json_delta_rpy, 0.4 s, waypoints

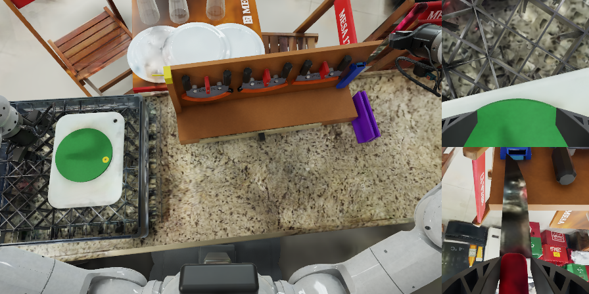R 635 -465 383, 71 11 -69, -15 99 1, 24. L 397 521 162, -1 0 -100, 99 -17 -1, 75. Camera 137 4 974, 30 -1 -95, 0 -100 1

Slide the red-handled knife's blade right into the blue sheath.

{"right": {"position": {"x": 0.9, "y": 0.4, "z": -16.3}, "rotation": {"roll": 0.1, "pitch": 0.3, "yaw": 0.0}, "grip": 0.00}, "left": {"position": {"x": 0.0, "y": 0.0, "z": 0.1}, "rotation": {"roll": 0.0, "pitch": 0.0, "yaw": 0.1}}}
